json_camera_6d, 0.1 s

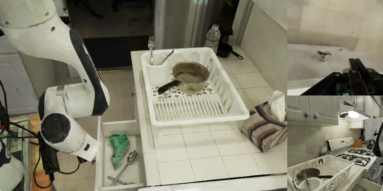R -225 194 867, -6 35 94, -32 -89 31, 1. Camera 706, 0 -73 -68
{"arm": {"position": [-0.225, 0.194, 0.867], "rotation": [-0.945, 0.286, -0.161, -0.324, -0.894, 0.310], "gripper": 0.001}}

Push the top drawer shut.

{"arm": {"position": [-0.211, 0.222, 0.908], "rotation": [-0.965, 0.255, -0.067, -0.264, -0.924, 0.277], "gripper": 0.001}}
